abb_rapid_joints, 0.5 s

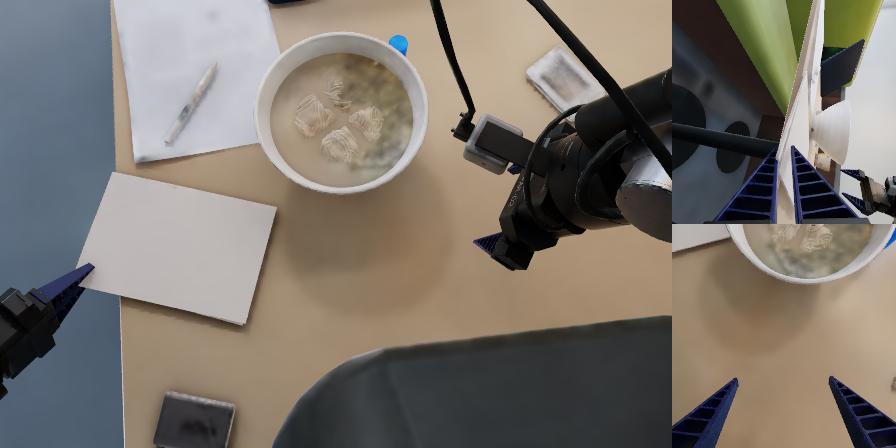R joints -25 -52 23 -121 -59 83 -99, 339 -176 132, 20 34 -92, 83 -56 -3, 93. L joints -16 40 -27 -24 -19 -71 -41, 348 315 9, 71 -63 -32, 24 -21 95, 14. Camera 135 28 885, 26 -3 -96, -12 -99 0
T_ROB_R: MoveAbsJ [-24.9,-52.0,22.7,-120.6,-59.5,83.3,-98.9], vmax, fine, tool0;
T_ROB_R: g_MoveTo 92.5;
T_ROB_L: MoveAbsJ [-15.7,39.6,-26.9,-24.3,-18.7,-71.1,-40.9], vmax, fine, tool0;
T_ROB_L: g_MoveTo 14.2;

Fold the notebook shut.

T_ROB_R: MoveAbsJ [-27.4,-52.9,20.0,-111.3,-61.3,82.9,-100.6], vmax, fine, tool0;
T_ROB_R: g_MoveTo 93.4;
T_ROB_L: MoveAbsJ [-14.7,40.0,-26.9,-25.7,-18.7,-70.2,-41.1], vmax, fine, tool0;
T_ROB_L: g_MoveTo 0.0;
